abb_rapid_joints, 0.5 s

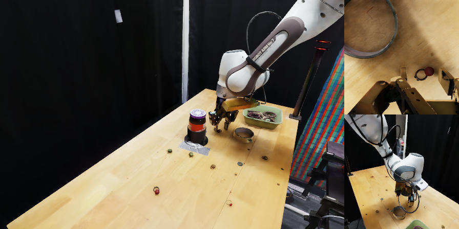R joints 2 35 -3 -113 8 149 26, 609 -10 19, 1 2 -100, 56 83 2, 51. Camera 357 658 484, 55 -67 -50, -78 -63 -1
MoveAbsJ [2.4,34.5,-3.4,-112.9,7.6,148.8,26.1], vmax, fine, tool0;
g_MoveTo 50.7;

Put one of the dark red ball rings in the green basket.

MoveAbsJ [3.1,35.6,-3.7,-111.4,5.5,147.8,28.9], vmax, fine, tool0;
g_MoveTo 50.3;
